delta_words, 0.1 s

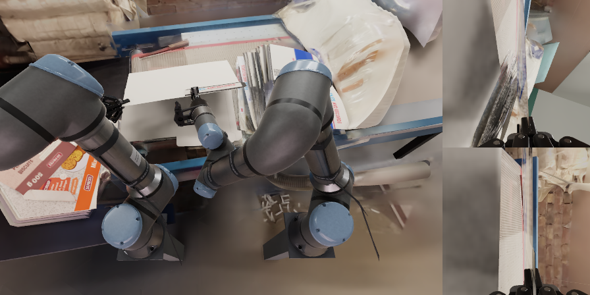R -115 761 660, -27 35 90, -6 -94 34, 5. L -381 763 617, 80 15 58, -7 -94 34, 2. Camera 941, 0 88 47, 100 0 0

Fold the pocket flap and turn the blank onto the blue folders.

R down 2 away 2 tipaway 0 close 5 L right 0 close 2
